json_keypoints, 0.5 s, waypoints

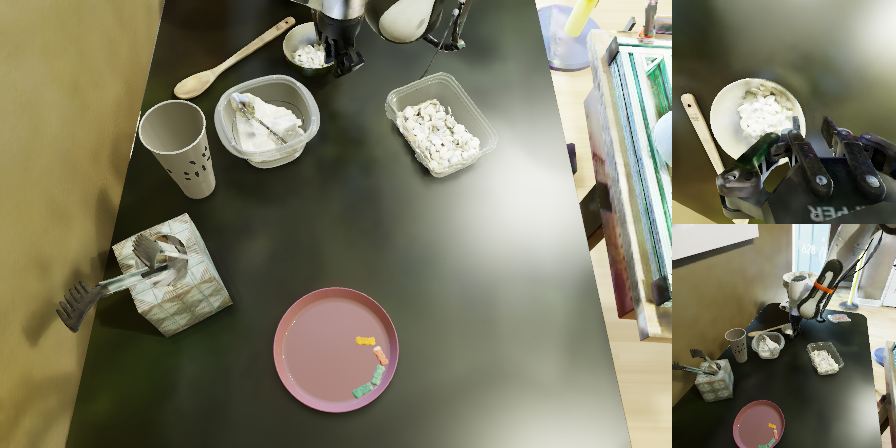R 597 -167 63, 8 -12 -99, -57 81 -15, 33. Camera 537 537 817, 4 -45 -89, -100 -8 0
{"arm": {"points": [587.7, -152.2, 181.6, 612.3, -188.0, 66.7, 582.5, -145.4, 59.1]}}

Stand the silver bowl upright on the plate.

{"arm": {"points": [595.9, -154.2, 170.1, 620.6, -190.4, 55.3, 590.8, -148.0, 47.5]}}
